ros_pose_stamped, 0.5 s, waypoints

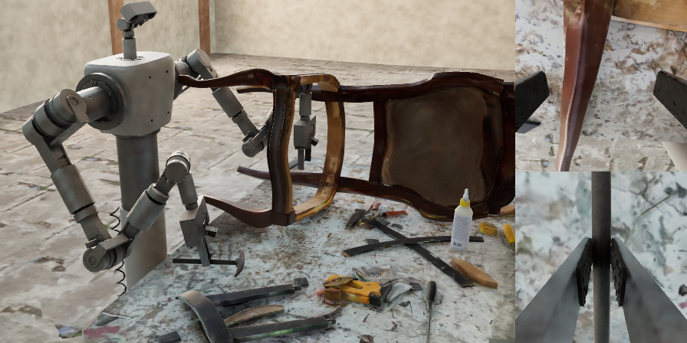R 382 -280 57, 19 7 -98, 28 -96 -1, 15. L 483 430 143, 1 1 -100, 0 -100 -1, 94. Camera 1027 -1615 874, -32 88 -34, 94 34 0
right_pose: {position: {x: 0.3822, y: -0.2796, z: 0.0570}, orientation: {x: -0.985, y: -0.142, z: -0.100, w: 0.019}}
right_gripper: {position: 0.0150}
left_pose: {position: {x: 0.4830, y: 0.4301, z: 0.1434}, orientation: {x: -1.000, y: -0.001, z: -0.007, w: 0.005}}
left_gripper: {position: 0.0940}

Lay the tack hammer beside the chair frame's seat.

right_pose: {position: {x: 0.4003, y: -0.2785, z: 0.0810}, orientation: {x: -0.980, y: -0.171, z: -0.097, w: 0.020}}
right_gripper: {position: 0.0000}
left_pose: {position: {x: 0.4827, y: 0.4300, z: 0.1434}, orientation: {x: -1.000, y: -0.001, z: -0.007, w: 0.005}}
